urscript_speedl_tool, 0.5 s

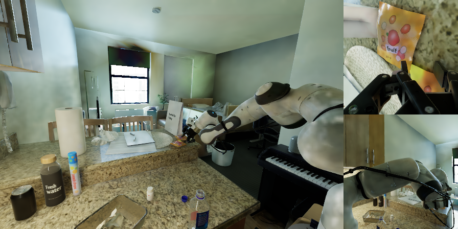R 109 397 1031, -42 72 56, 41 70 -58, 44. Camera 540, 1 19 98, 100 -3 0

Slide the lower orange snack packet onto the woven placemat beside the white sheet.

speedl(in_tool([-0.041, -0.005, -0.010, 0.00, 0.00, 0.00]), a=5)
rq_move(127)
